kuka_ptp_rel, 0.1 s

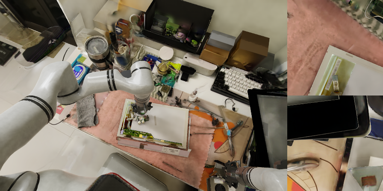R joints 26 88 -108 -97 -130 -99 284, 288 -291 63, 3 -6 -100, -93 -37 0, 26. L joints -55 -102 120 72 125 92 -274, 340 129 52, 0 0 -100, 69 -72 0, 27. Camera 159 16 752, 33 20 -92, 52 -86 0

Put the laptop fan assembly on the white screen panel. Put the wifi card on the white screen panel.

R: PTP_REL {A1 0.77, A2 0.42, A3 -0.53, A4 0.18, A5 -0.07, A6 0.08, A7 -0.65}
R: GRIP(11.0)
L: PTP_REL {A1 -0.07, A2 0.06, A3 0.03, A4 -0.34, A5 -0.14, A6 -0.13, A7 0.99}
L: GRIP(16.6)
